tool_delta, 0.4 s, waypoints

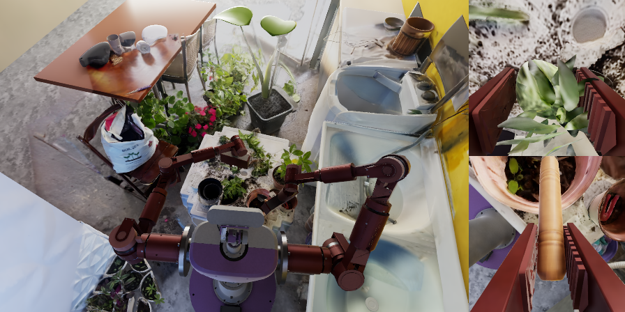R 204 1166 469, -8 99 14, 84 -1 54, 15. L 12 1294 758, 0 100 0, 95 0 -32, 40. Camera 1383, 1 84 55, 100 -1 0

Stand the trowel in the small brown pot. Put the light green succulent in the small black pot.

R502499489501501500492 L494487484500500499497
